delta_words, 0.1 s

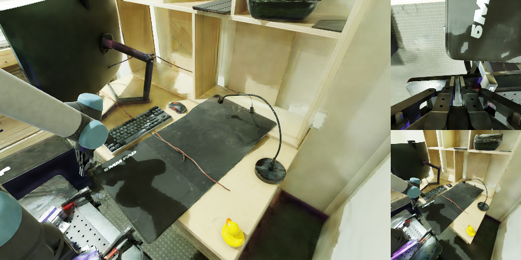R -430 630 488, -29 91 -31, 74 0 -67, 7. Camera 668, 0 65 76, 100 0 0

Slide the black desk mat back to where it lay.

R right 3 down 11 near 3 tipaway 0 close 7
